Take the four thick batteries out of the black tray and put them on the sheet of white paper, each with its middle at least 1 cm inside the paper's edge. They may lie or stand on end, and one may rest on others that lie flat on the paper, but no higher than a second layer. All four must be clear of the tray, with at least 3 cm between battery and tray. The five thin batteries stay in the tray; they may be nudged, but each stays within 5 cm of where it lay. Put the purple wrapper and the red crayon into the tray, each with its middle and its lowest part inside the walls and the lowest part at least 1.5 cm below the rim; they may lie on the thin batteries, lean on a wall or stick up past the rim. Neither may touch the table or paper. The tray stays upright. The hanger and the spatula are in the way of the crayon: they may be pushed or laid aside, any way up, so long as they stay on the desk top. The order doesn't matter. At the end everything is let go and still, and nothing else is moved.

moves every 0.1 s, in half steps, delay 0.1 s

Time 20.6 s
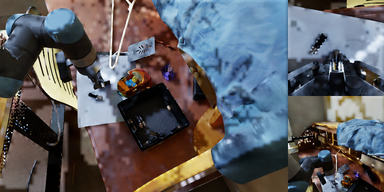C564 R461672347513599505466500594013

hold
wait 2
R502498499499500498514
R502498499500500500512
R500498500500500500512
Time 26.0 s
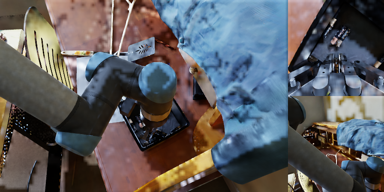C564 R506672306500600500543500590013

R502498499500500500487
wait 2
R500486500
R500472500
R496446501
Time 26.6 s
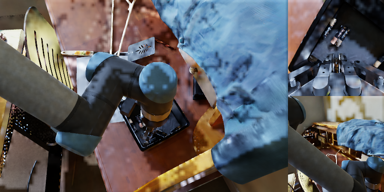C564 R505672306499600500543500590013

R494430502
R461430518498506499490
R432440532498512499490
R397454541497518497490
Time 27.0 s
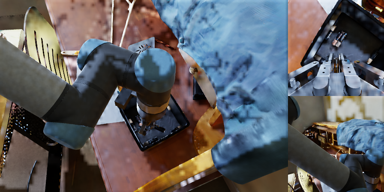C564 R501662308499600500545500589013

R384462540499520496490
R376482538497524497490
R375494536497526497490
R379518535499526498490
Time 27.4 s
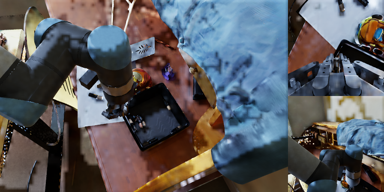C564 R480657316500600499557501582013

R381534537502526499490
R403550531502522501490
R422554526500518500490
R458552513500510500490
